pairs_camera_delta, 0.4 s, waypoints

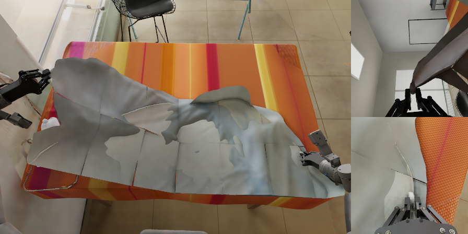R 544 158 1016, -6 -15 99, 92 -40 -1, 9. L -394 -135 744, 83 -52 21, 8 47 88, 9. Camera 1013, -3 -47 -88

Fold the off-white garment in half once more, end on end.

R: position x=-96 y=+0 z=+5 rotation rx=-0.5 ry=-0.5 rz=+0.3 grip=-9 | L: position x=+23 y=-33 z=-63 rotation rx=+2.2 ry=+9.5 rz=-1.5 grip=-9
